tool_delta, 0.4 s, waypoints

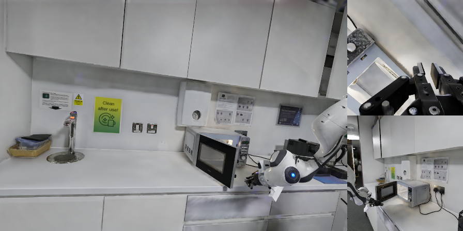R 502 438 974, -11 51 85, -62 64 -46, 17. Camera 488, 1 10 99, 99 -12 0

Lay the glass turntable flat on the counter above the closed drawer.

R464415556494485460519
